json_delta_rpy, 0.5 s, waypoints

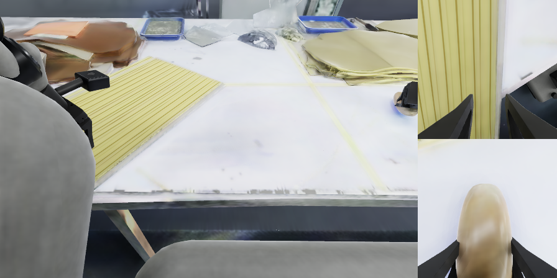R 605 -568 21, 59 -19 -78, -30 -95 1, 42. L 345 311 111, 17 -10 -98, -57 -82 -2, 32. Base. Camera 65 61 413, 69 0 -72, 1 -100 1

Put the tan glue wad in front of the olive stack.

{"right": {"position": {"x": 2.8, "y": 1.8, "z": -1.6}, "rotation": {"roll": 0.0, "pitch": -0.4, "yaw": 0.5}, "grip": 0.78}, "left": {"position": {"x": 0.1, "y": 0.1, "z": 0.0}, "rotation": {"roll": 0.0, "pitch": 0.0, "yaw": 0.1}, "grip": 0.35}}
